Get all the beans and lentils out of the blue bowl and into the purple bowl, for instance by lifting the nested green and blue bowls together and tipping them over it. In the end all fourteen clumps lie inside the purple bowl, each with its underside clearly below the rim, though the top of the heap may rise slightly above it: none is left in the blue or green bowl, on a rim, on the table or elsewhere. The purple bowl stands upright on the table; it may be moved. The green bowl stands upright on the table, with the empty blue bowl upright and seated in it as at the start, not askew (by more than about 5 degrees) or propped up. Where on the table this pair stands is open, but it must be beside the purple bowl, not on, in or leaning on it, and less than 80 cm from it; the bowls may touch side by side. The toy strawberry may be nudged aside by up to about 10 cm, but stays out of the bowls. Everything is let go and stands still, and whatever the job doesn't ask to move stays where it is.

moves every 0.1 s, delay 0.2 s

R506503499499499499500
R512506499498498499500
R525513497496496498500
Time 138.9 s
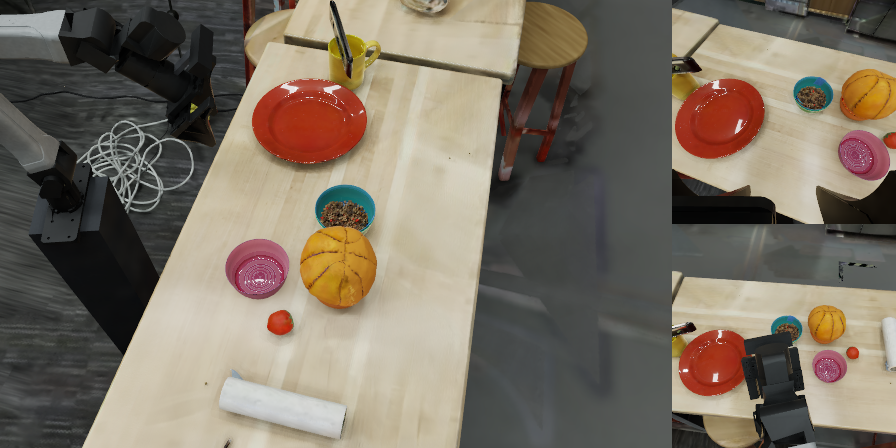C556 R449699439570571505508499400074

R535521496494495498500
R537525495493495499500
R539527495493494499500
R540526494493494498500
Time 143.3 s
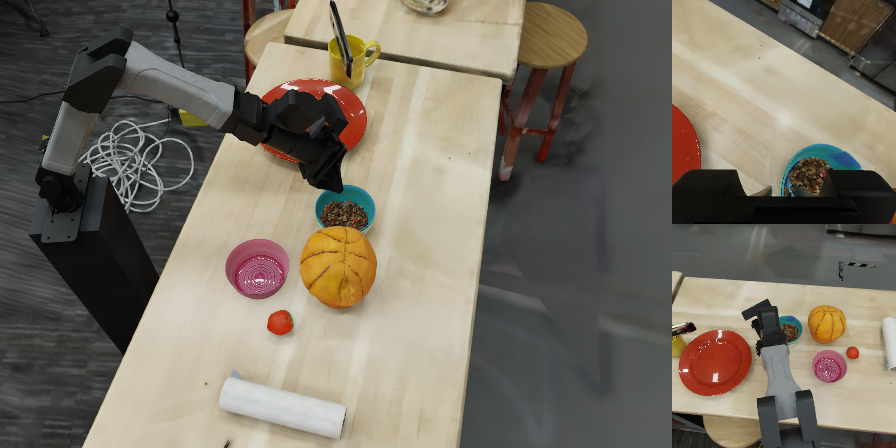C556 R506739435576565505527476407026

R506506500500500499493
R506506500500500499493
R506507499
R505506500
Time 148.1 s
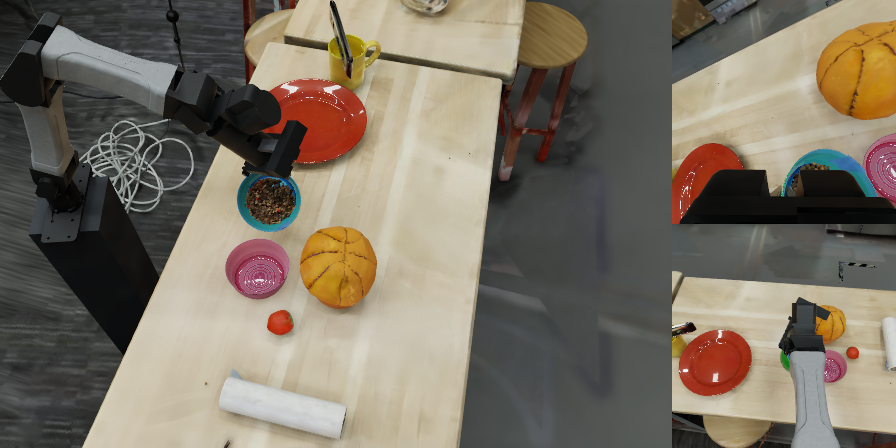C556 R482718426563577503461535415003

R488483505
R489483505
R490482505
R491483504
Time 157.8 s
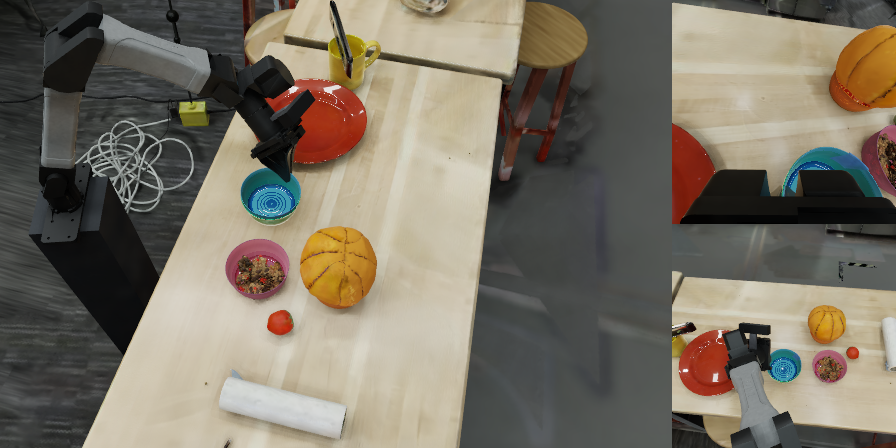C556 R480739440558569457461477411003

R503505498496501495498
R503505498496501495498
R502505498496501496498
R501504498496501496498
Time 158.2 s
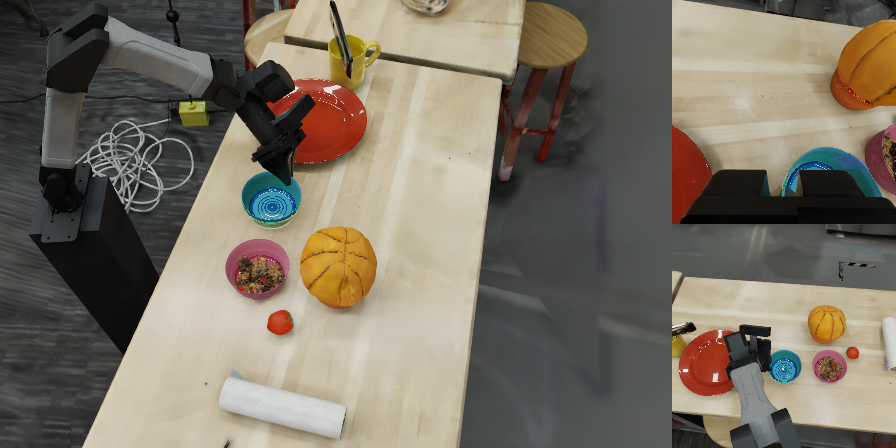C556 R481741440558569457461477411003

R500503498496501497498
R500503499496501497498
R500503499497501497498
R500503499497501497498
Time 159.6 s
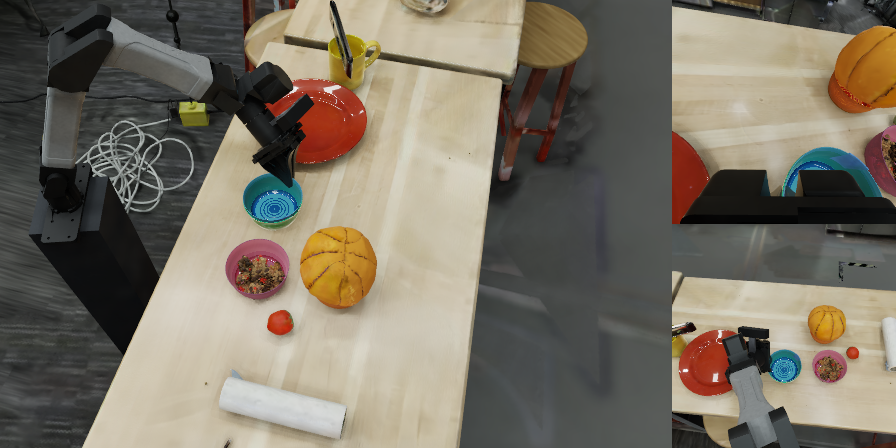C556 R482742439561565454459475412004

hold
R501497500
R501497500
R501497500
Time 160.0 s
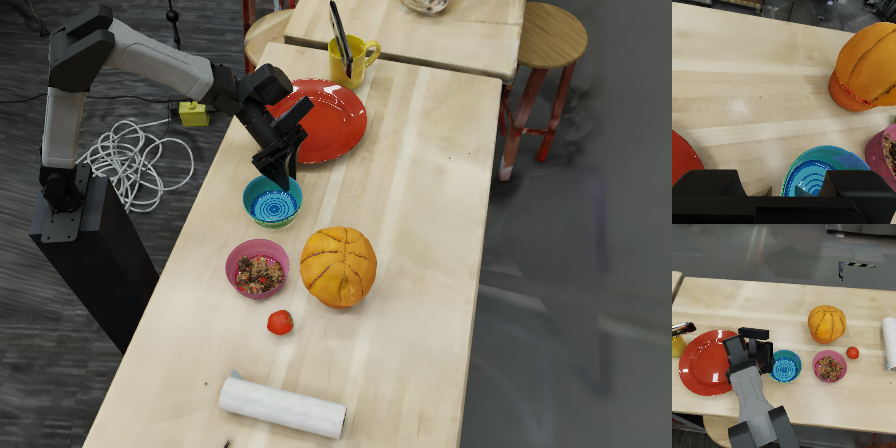C556 R481743439560565453459475412026

R501497501
R499493503
R497489505
R492478509
R489465515
R486450521501500497500
R484436524502501495500
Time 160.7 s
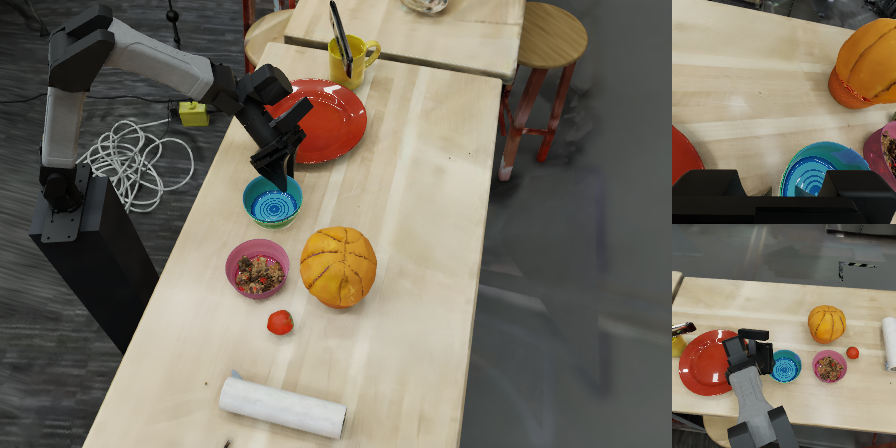C556 R479744440558566453461472412026

R485439520502502494540
R485448514502503495540
R487468505501503498535
R489482500501503500513
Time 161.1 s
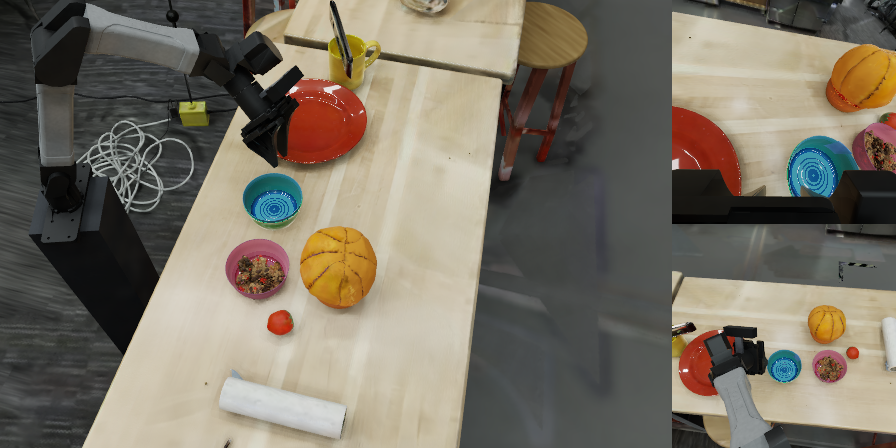C556 R476730447561565455462474411050

R493487499
R496486500501502498500
R499484501501502496500
R500484501502502496500
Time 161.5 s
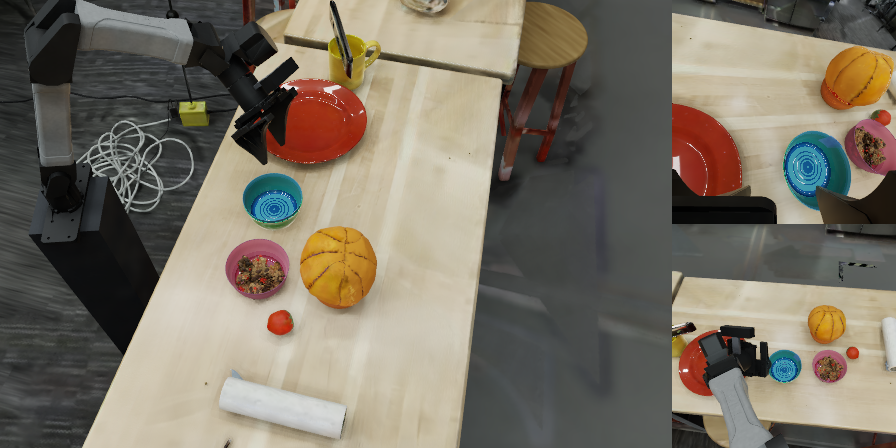C556 R473728448559566454462472412074

R501485502502501496500
R501487502502500496500
R501491502
R500497501
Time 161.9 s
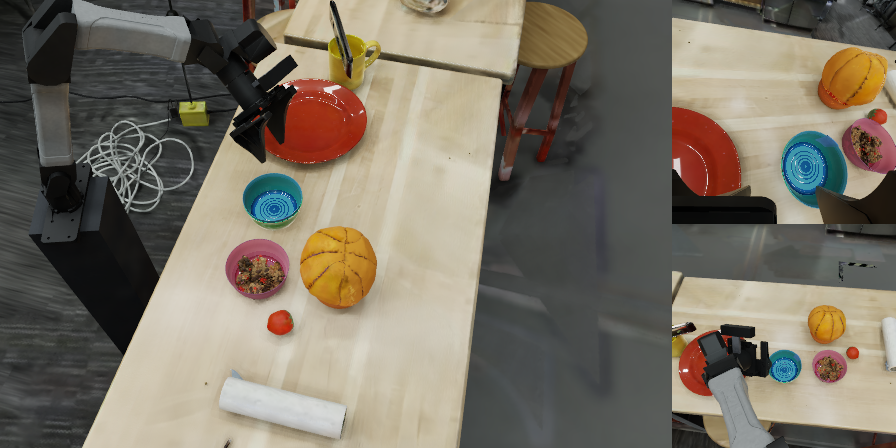C556 R473725448559566453460474412074

R500502501
R500503500
R500503500
R500503500
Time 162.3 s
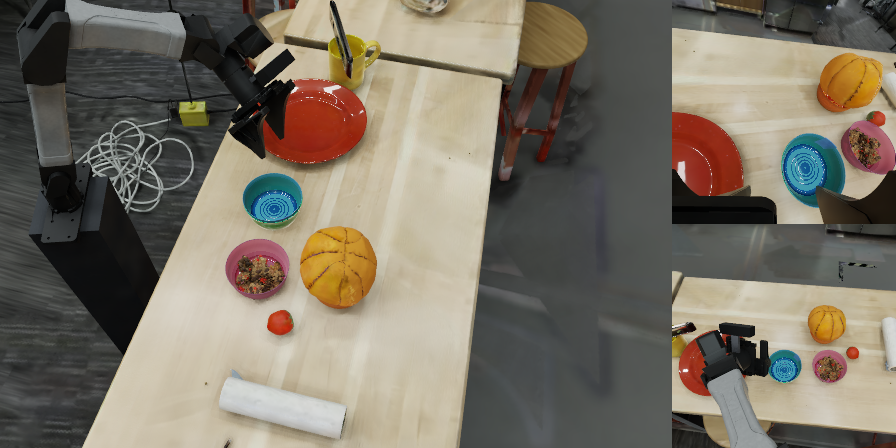C556 R473723448561565454459475412074

R500503500
R500503500
R500503500
R500503500
R500503500
R500503500
R500503500
R500503500
R500503500
R500502500
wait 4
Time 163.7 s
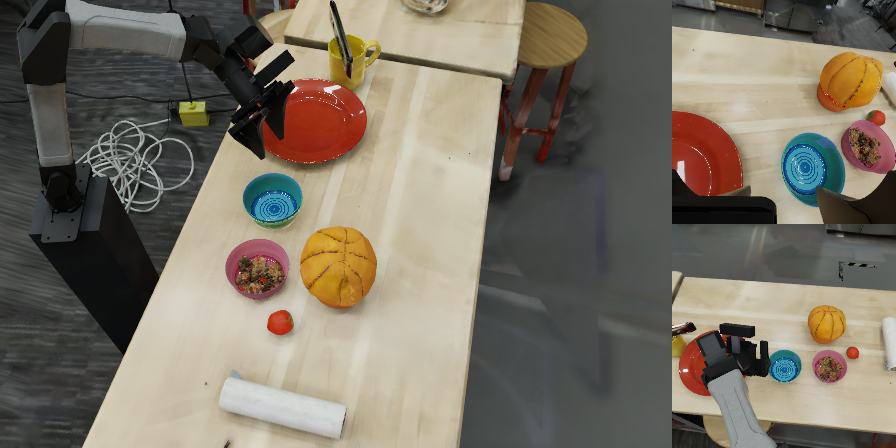C556 R473723448561565454459475412074

hold
hold
hold
hold
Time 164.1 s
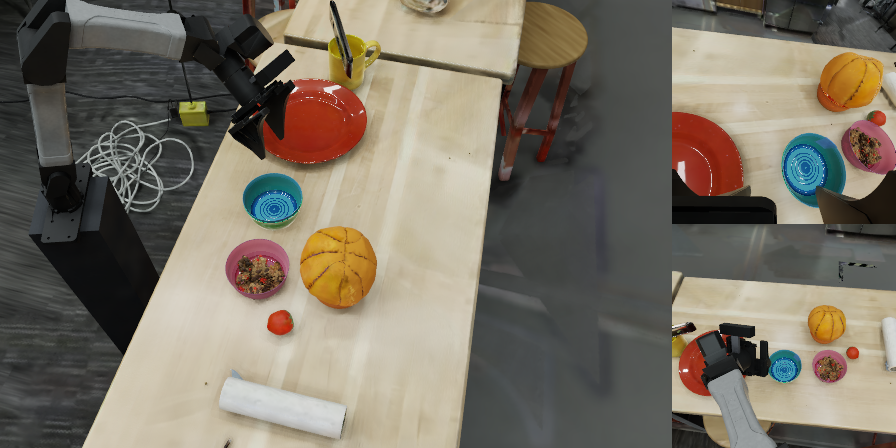C556 R473723448561565454459475412074

done
